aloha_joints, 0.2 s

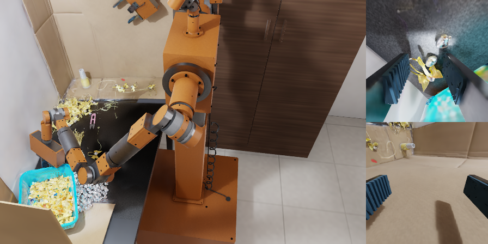R joints 84 102 -75 -141 20 20 88, 376 -366 426, 78 -1 -63, 63 2 78, 88. L joints -130 -84 146 -76 -19 97 66, 597 272 19, 20 20 -96, -90 43 -10, 39. Camera -106 989 1196, 10 -67 -74, -99 -14 0
[-2.275, -1.462, 2.542, -1.318, -0.337, 1.688, 1.154, 0.44, 1.468, 1.785, -1.310, -2.470, 0.351, 0.350, 1.542, 1.00]

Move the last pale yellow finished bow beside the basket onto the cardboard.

[-2.262, -1.470, 2.522, -1.310, -0.314, 1.683, 1.170, 0.44, 1.468, 1.785, -1.310, -2.470, 0.351, 0.350, 1.542, 1.00]
